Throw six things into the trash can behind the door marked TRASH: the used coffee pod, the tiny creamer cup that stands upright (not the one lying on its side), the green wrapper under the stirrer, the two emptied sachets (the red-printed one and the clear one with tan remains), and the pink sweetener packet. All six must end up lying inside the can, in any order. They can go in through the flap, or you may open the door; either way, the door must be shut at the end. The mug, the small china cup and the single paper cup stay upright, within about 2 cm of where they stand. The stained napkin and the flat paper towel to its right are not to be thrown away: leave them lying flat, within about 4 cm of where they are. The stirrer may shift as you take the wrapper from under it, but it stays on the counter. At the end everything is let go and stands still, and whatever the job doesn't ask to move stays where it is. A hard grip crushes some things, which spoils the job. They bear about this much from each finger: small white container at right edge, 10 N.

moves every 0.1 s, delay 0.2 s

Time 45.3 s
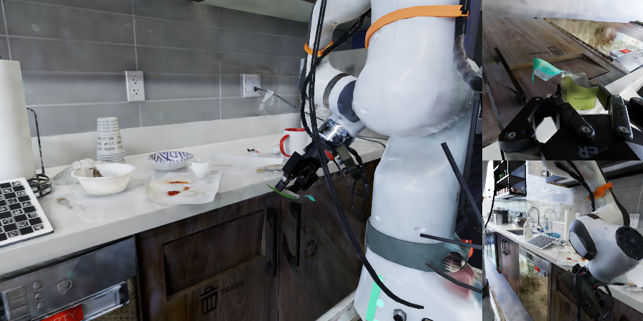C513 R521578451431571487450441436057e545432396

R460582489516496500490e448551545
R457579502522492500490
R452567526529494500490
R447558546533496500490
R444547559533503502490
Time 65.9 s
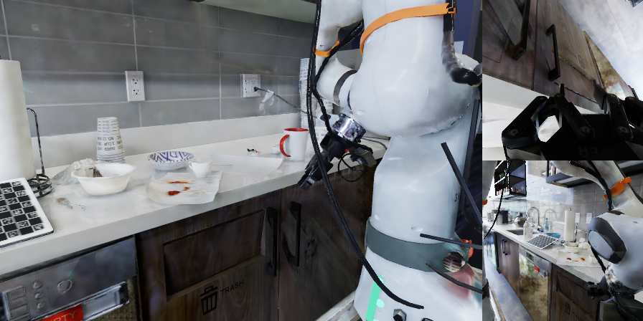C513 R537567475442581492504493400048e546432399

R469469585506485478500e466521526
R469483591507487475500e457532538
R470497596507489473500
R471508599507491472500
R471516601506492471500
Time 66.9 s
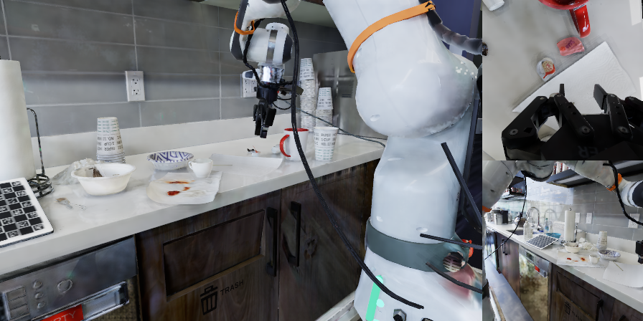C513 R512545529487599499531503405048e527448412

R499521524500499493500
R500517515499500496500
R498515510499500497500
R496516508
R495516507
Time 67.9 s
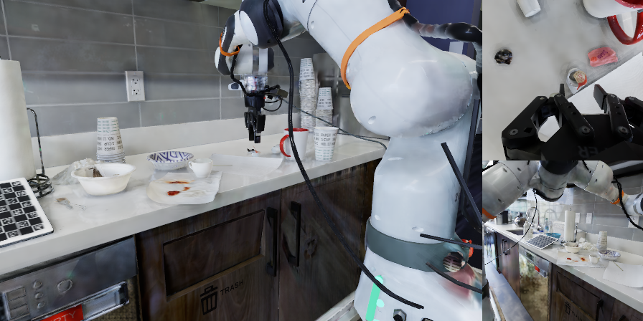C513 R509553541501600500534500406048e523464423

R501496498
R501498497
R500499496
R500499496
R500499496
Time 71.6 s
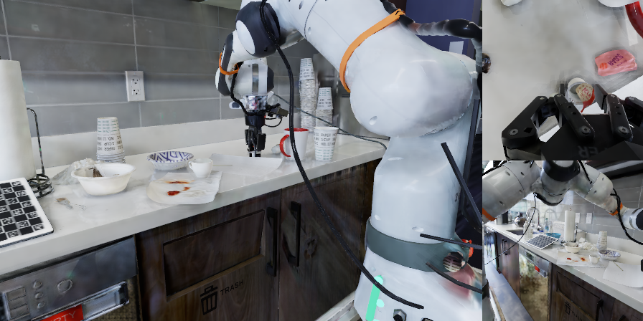C513 R509568540500600500534500406048e521468425

hold
hold
hold
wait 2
R500500498499501500484
R500500499499501500484
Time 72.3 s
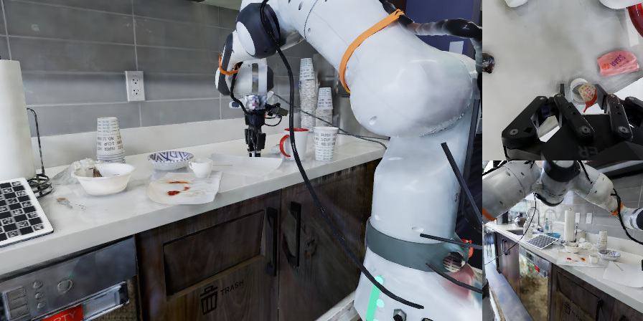C513 R509568541500600501534501406048e521468425

R500500499499501500487
hold
hold
hold
hold
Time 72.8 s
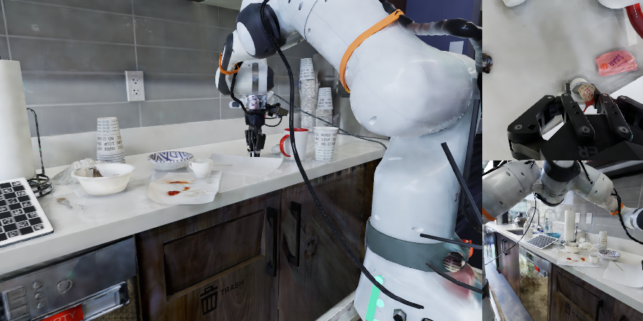C513 R509568540500600500534500406032e521468425

hold
hold
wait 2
R500485501
R500470501
R500459501
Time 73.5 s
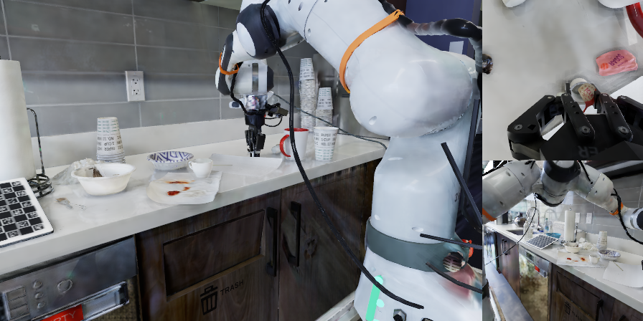C513 R509568540500600500534500406032e521468425

R500453499
R500463497
R501476495
R502489494
R504496494
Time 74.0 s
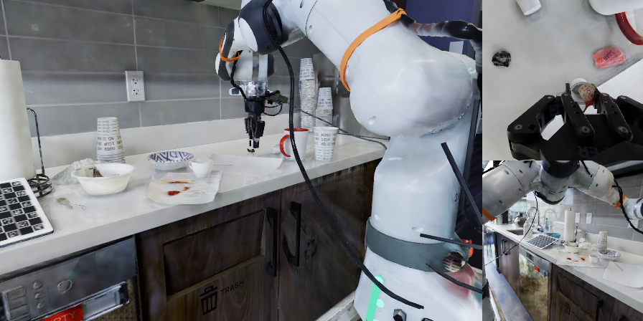C513 R509556542499600500533501406032e522466424

R504498495
R504498495
R503498495
R501498495
R499498495
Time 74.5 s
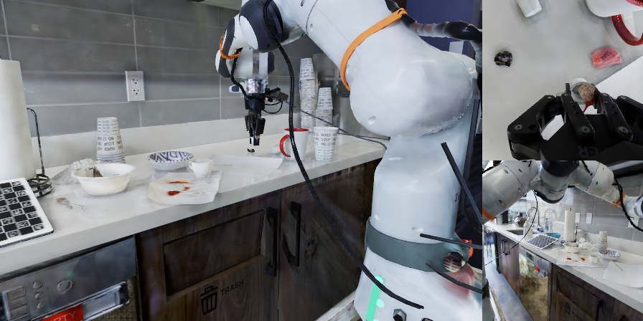C513 R509555542500600500533500406032e523465424

R499498495
R499498497
R500499498
hold
hold
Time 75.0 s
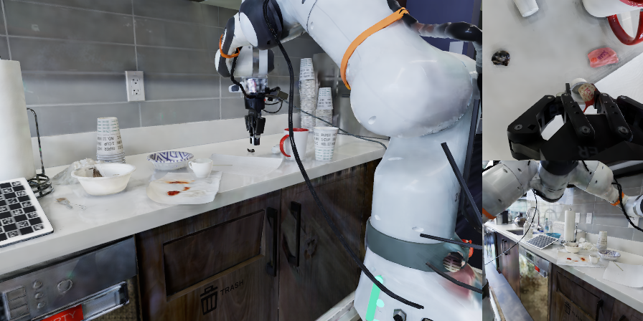C513 R509554540500600499534499406032e523464423

R500501502
R499501503
R499501503
R500500503
R500500503
R500501502
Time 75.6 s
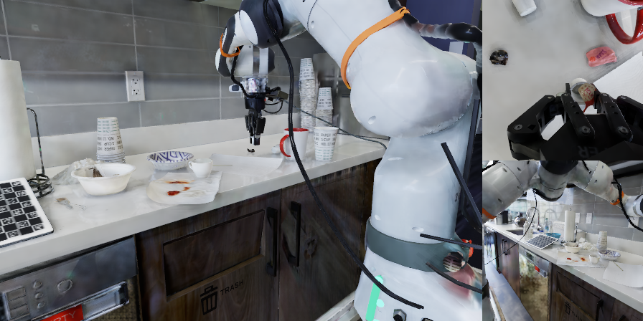C513 R509554540500600499533499406032e523463423

hold
hold
R508501484500504504500
R516501467500509508500
R524501444499514513500
R528498426498518518500
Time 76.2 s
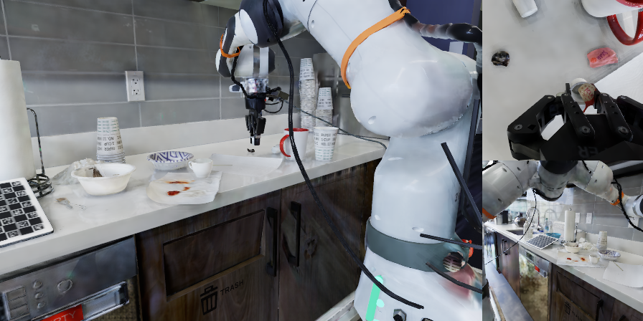C513 R510555540499600500532501405032e523461422

R530497412496521521500
R531498404495522524500
R530500401494523525500e556435443
R529502402494524526500e561443444
R524505405494525526500
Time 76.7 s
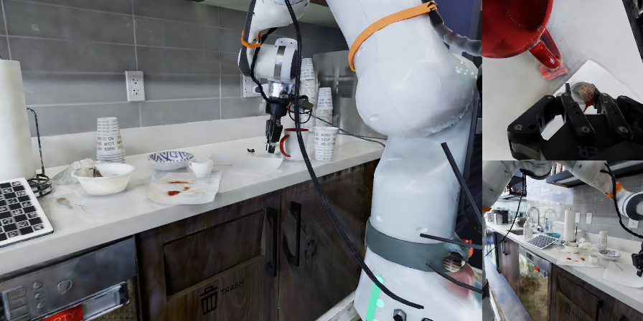C513 R524558514480598499506500400032e532443407

R520507410493526527500
R510515420492528527500
R503521431492530527500
R491532444492529524500
R483542453492528521500
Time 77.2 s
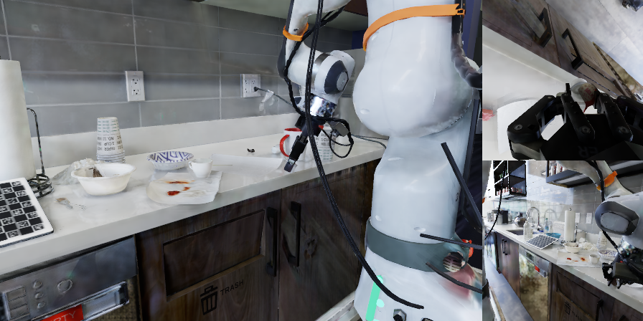C513 R531565484455589497478485404032e545431396

R476550458493524518500
R474556460494520515500
R473561462496517513500
R472564465498515511500
R467566475502513510500
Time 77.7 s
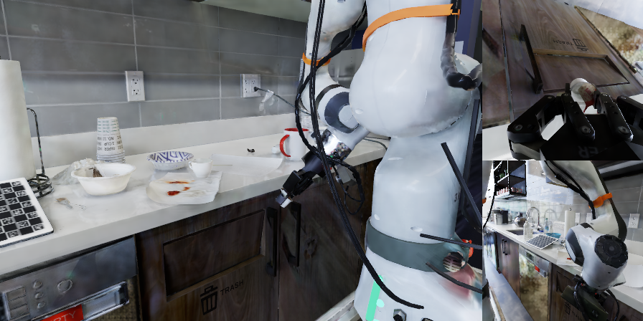C513 R522582460434575504455465418032e544433399

R463567483505512509500
R454566504509511508500
R448565520512511507500
R442558543515510506500e459565537
R439553558516509506500
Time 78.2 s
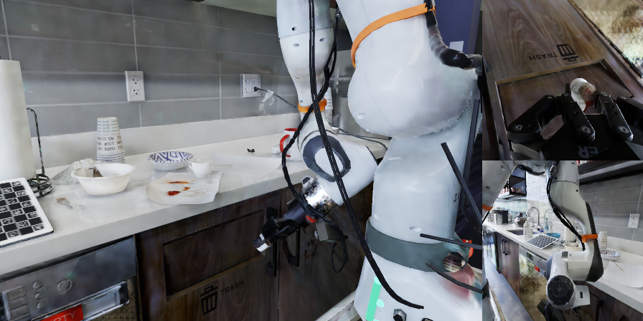C513 R504607444427566515447459426032e528448413

R444543565516508506500
R451535565516508506500
R458528563515508508500e471551512
R463523561515508509500e474549509
R465517559514509512500
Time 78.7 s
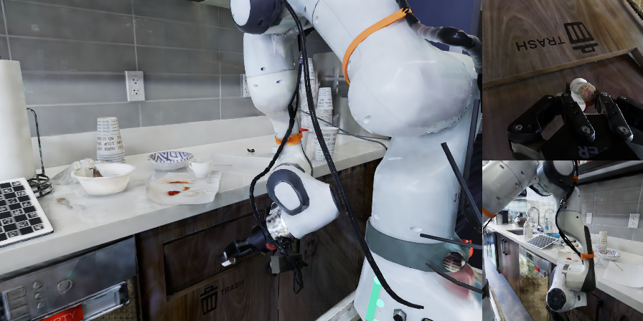C513 R482620458424557530444464426032e517466420

R465513560515510515500
R470507556514510518500
R475502552512510520500
R484497546511509519500
R490493543509509518500
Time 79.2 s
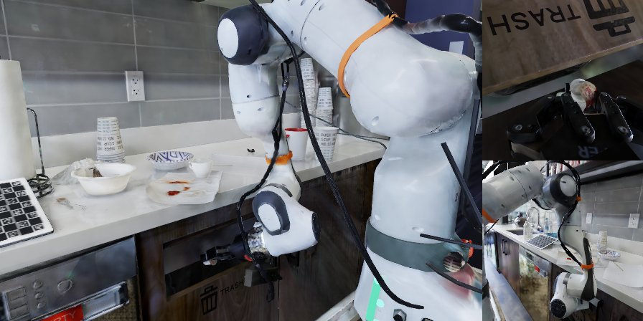C513 R470625467419543540444462427033e512478423

R495491540508508513500
R498490537508507509500
R499489535507506506500
R499488534507505505500
R500488533507505504515
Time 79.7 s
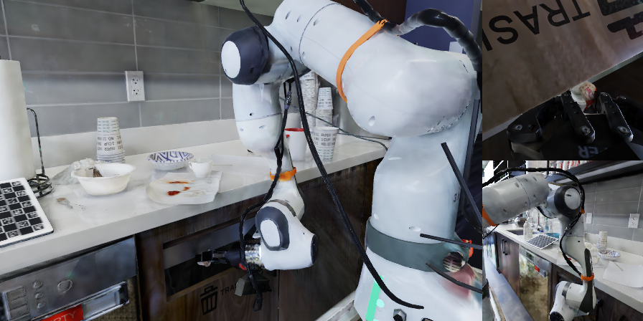C513 R467626470416531544447456428033e513487427

R500489533507505504515
R502490528506505503512
R502493519504503502500
R503495511503502501500
R502496506
